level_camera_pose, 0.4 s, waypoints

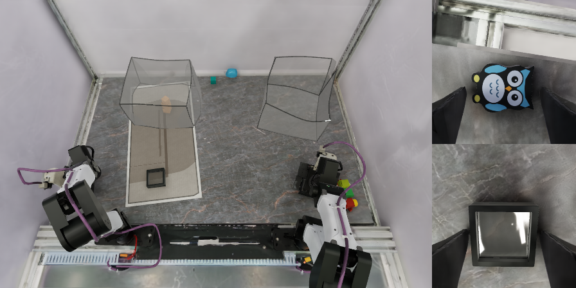R 341 948 348, 18 82 54, 95 0 -32, 83. L -507 941 319, -68 72 -12, -16 2 99, 84. Camera 966, -1 87 49, 100 1 0
R585737337518582554595500468083 L373735330432572488484502599084

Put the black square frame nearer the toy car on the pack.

R585737337518583553595500468044 L373735330431572488485502599085
